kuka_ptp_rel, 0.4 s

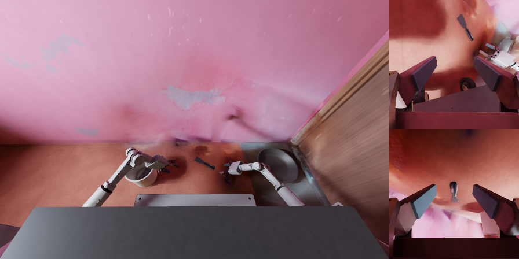R joints 115 -71 -123 -51 62 46 118, 536 -216 96, 31 45 -84, -83 56 0, 68. L joints -87 -83 126 -112 -22 82 -54, 457 135 285, 13 -48 -87, 23 -84 49, 69. Torso joints 129. Base. Camera 113 -2 1085, 64 0 -77, 0 -100 -1

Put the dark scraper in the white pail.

R: GRIP(68.3)
L: GRIP(70.2)
SET_base({forward 16.4, left 5.7, turn_left 1.80})
